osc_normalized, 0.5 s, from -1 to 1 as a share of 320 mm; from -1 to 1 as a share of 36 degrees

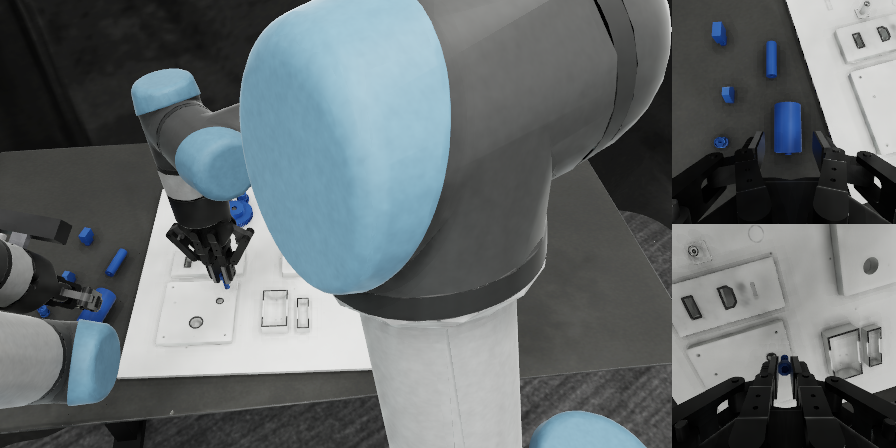R 395 96 75, -17 -8 -98, -35 -93 14, 11. L 371 301 75, 40 -15 -91, -36 -93 0, 44. Camera -130 2 726, 67 -10 -74, -15 -99 0

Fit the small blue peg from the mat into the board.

[0.002, -0.003, 0.002, 0.000, 0.000, 0.000, 1.00, 0.000, 0.000, 0.000, 0.000, 0.000, 0.000, -0.03]
